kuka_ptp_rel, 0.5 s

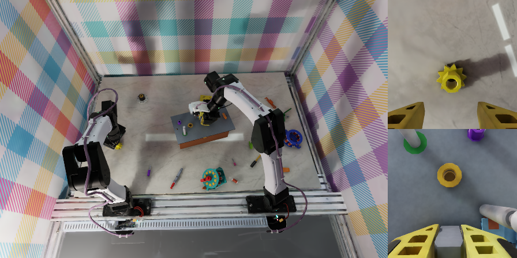R joints 29 124 114 -75 -29 -74, 349 -24 136, -15 46 -87, 97 26 -3, 18. L joints 9 89 59 -50 -12 -57, 289 383 74, 12 23 -97, 91 -40 2, 45. Camera -162 21 959, 49 -1 -87, -2 -100 -1

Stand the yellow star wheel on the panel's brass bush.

R: PTP_REL {A1 -0.07, A2 -0.02, A3 -2.94, A4 3.06, A5 -0.23, A6 -0.06}
R: GRIP(0.0)
L: GRIP(45.8)
